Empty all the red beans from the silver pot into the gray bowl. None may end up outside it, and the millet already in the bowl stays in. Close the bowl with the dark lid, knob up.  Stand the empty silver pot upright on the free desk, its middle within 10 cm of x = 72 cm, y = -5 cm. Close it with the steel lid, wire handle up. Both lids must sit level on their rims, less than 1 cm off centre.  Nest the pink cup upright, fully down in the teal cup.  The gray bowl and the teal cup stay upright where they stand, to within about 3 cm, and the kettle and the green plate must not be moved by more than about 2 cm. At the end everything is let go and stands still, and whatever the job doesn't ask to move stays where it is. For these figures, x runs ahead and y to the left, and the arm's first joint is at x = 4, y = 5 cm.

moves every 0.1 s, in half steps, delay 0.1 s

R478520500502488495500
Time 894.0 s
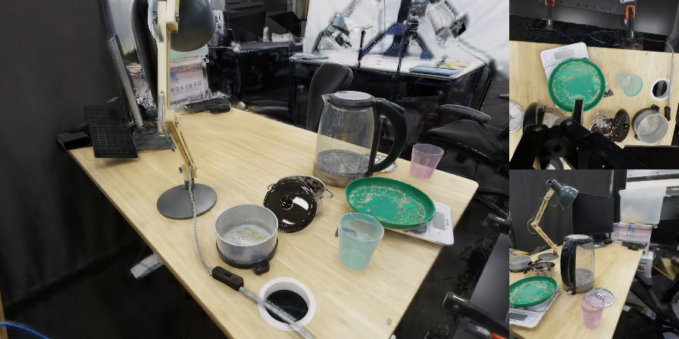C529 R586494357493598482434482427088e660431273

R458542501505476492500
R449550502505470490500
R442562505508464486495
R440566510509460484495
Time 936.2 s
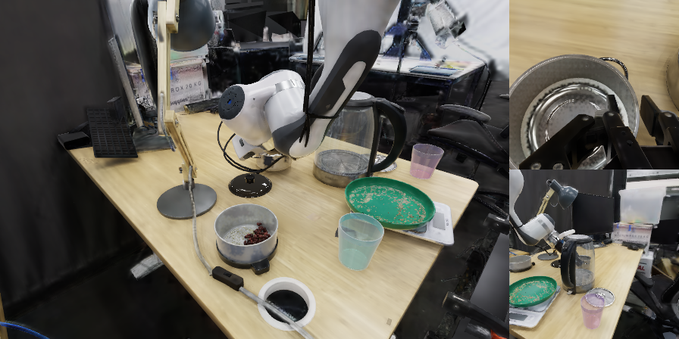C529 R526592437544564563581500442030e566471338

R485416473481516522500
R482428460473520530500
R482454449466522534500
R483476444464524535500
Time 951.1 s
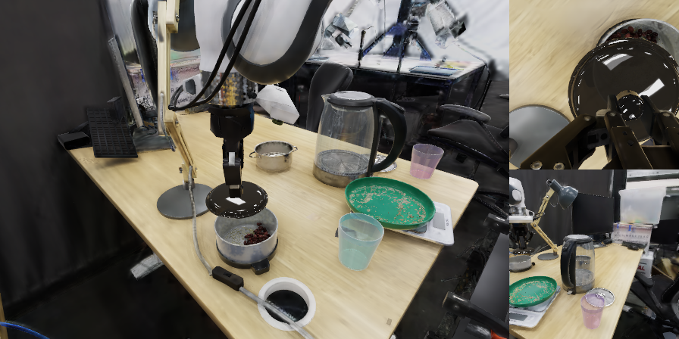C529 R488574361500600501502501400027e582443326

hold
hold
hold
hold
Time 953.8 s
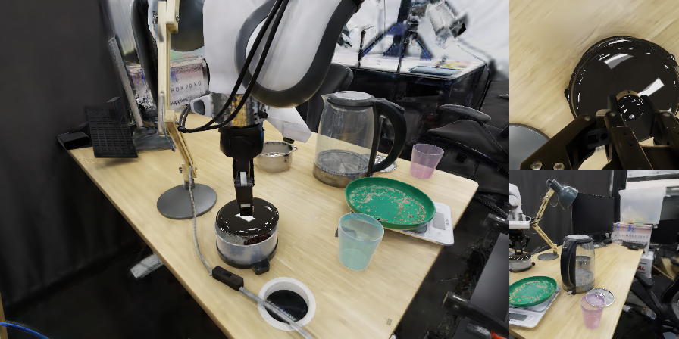C529 R493580355502600499504499400027e581443326

R493516494502504506490
R492516495502504506490
R492516495501504504490
R490514495501504504490
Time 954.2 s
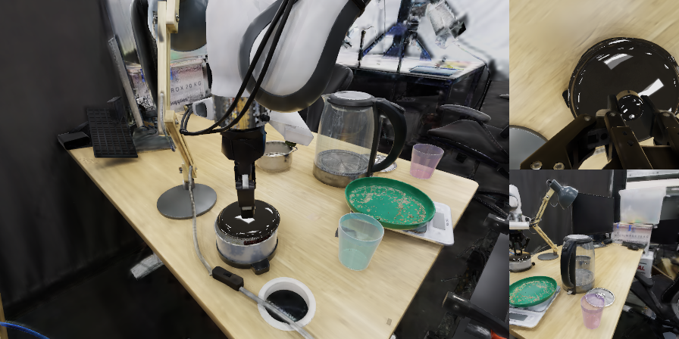C529 R494581355502600499504499400027e581443326

R490512497503504503490
R489510498503504503490
R489508498504504505490
R490508497
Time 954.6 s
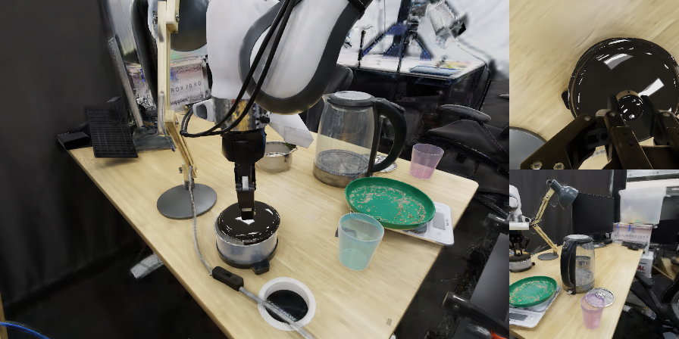C529 R494582355501600499503499400027e581444326

R496506500
R501504502
R502502506
R502500506
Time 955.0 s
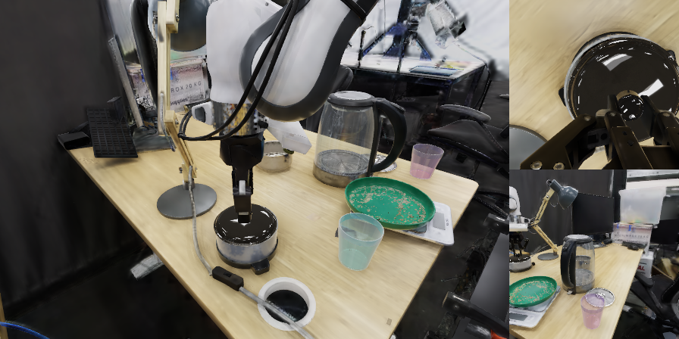C529 R492583354500600500502500400027e580444326

R502498506
R504500505
R504500505
R503500503
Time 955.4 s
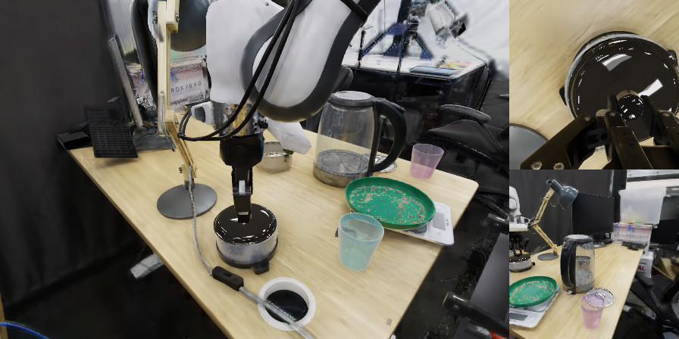C529 R492583354500600500502500400027e580444326

R503500503
hold
hold
hold
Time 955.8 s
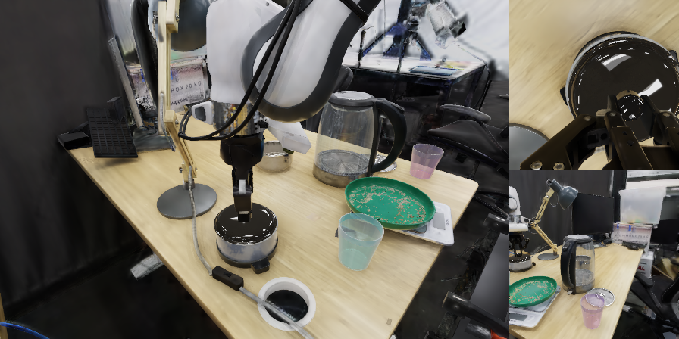C529 R492583355500600501502501400027e580444326

hold
R500498494
R500498494
R500498494497500499529
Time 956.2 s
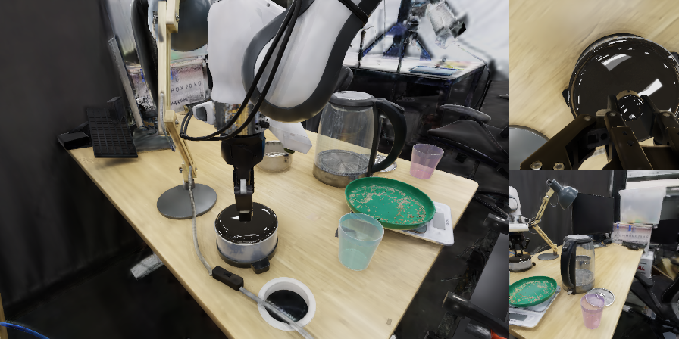C529 R493583355500600501502501400027e580444326

R500498494497500499529
R500498494497500499529
R498498494497500499522
R499498496497500499513
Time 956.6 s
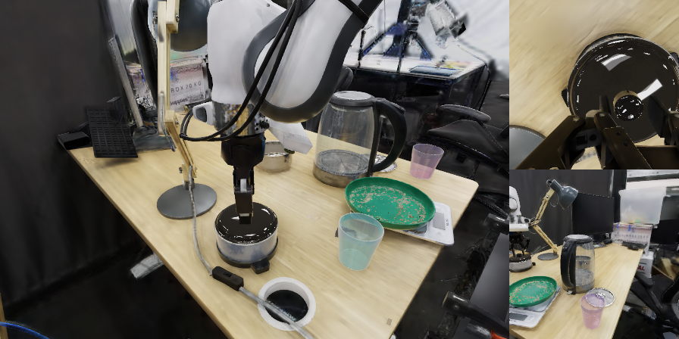C529 R493583355500600501502501400047e580444326

R499498496
hold
hold
hold
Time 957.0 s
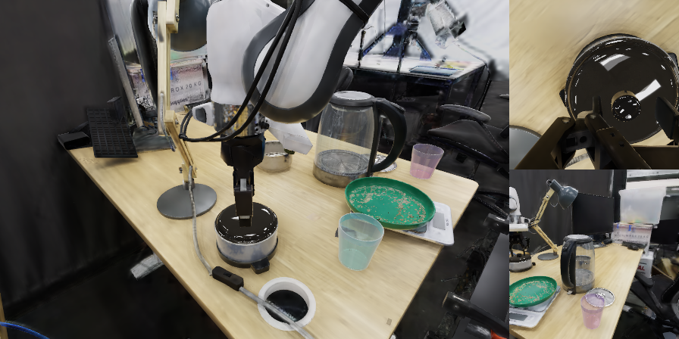C529 R493583354500600501503501400056e580444325

R496496501
R497496503
R497498503
hold
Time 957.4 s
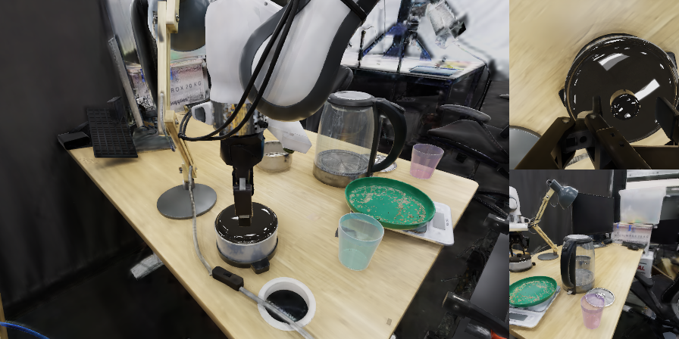C529 R493583354501600500502500400056e580444325

R515460505501502502500
R531418509501504502500
R560418516501510504500
R588432518501512504500
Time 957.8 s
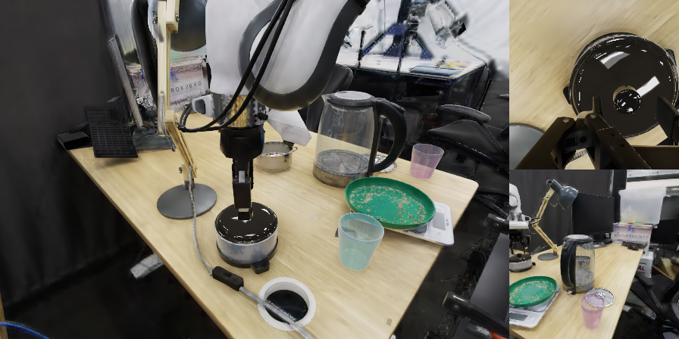C529 R493579356500600500500500400056e582442325

R610460518503514503500
R599482511503512501500
R595492513504512505508
R592494516505514507508
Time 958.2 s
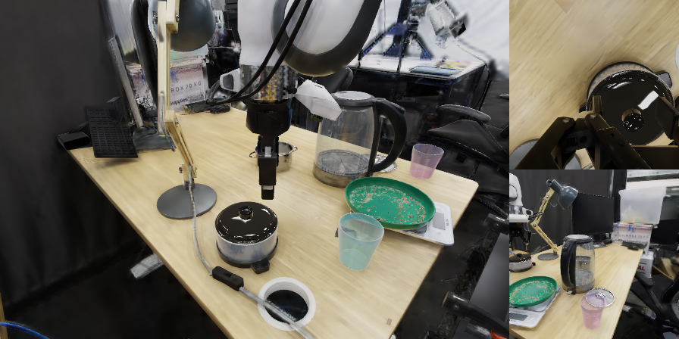C529 R505572359501600499493500400057e591435323

R600494521505516509506
R584492519505514509500
R587488520505514509500
R590486521505514509500
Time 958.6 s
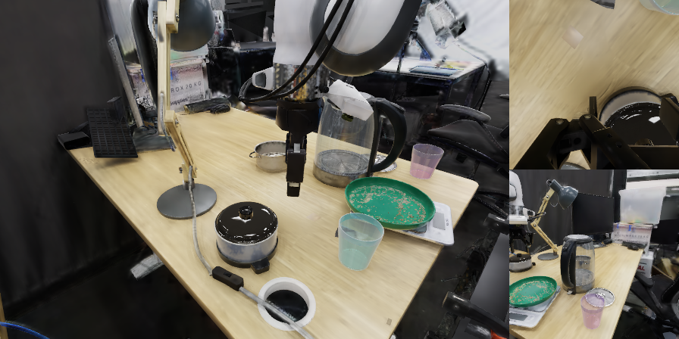C529 R517572362499600500485500401064e598431321

R597486525505516509500
R583486522507512508500
R585486521507512508507
R587486520507514508507
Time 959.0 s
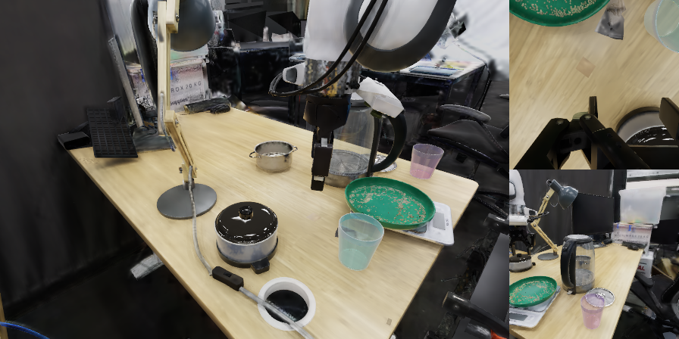C529 R529571365498600500477500403064e604428318

R595486524506516510506
R581486520507512508500
R586486523507512508500
R588486522507514508500
